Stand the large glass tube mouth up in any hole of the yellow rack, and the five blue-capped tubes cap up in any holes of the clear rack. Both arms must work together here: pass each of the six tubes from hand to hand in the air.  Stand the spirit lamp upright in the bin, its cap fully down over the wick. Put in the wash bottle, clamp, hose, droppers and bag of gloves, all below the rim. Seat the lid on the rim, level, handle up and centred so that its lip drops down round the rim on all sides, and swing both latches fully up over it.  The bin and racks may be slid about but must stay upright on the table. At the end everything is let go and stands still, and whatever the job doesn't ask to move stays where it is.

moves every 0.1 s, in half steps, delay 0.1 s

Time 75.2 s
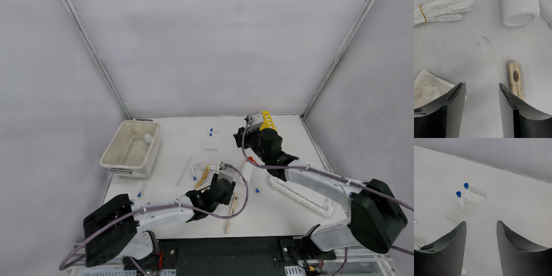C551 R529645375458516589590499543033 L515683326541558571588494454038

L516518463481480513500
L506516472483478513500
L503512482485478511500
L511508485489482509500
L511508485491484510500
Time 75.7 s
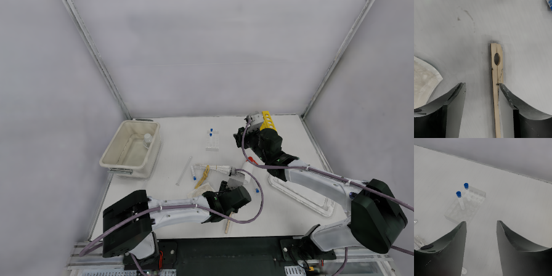C551 R529645375458516589590499543033 L522688316530571564592497461038

L505506488494486508500
L504502492494486508500
L504500496496488506500
L506498496496488506500
L506500494498490506500
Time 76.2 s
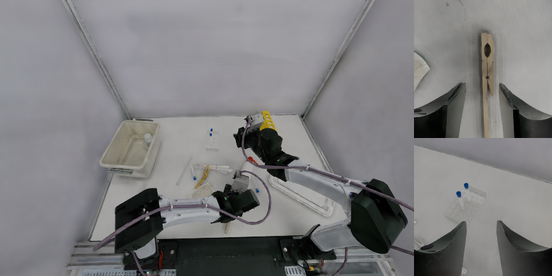C551 R529645375458516589590499543033 L524690313524576560593499464038

L504498496498490504500
L502496500500492502500
L498494504502492502500
L500492506502492500500
L500492508504494500500
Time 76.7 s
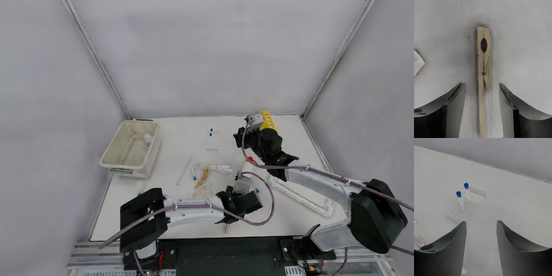C551 R529645375458516589590499543033 L525691311521578559594500466038

L502492508504494500500
L502494508504494500500
L500496506
L498498504
L496500502
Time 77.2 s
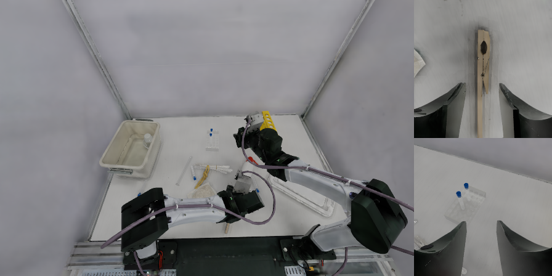C551 R529645375458516589590499543033 L525690312520577560595500468038

hold
hold
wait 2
R513522483486502499500 L500522498
R528544467474506497500 L502546498500504500500
R530550462470506496500 L502552498
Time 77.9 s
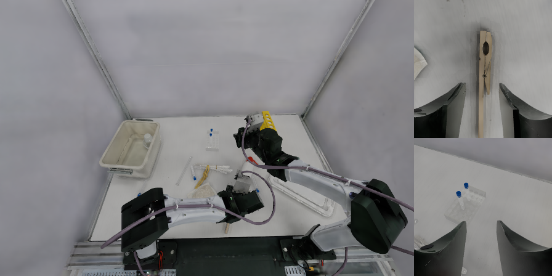C551 R530647374458518589590500543033 L525690312519577561595501469038

R539554448464508496487 L498556498
R545552442460510498487 L498546498
R543546446464510498491 L502532498
R549554443460510498500 L500526498
R553562441458512496500 L498526496
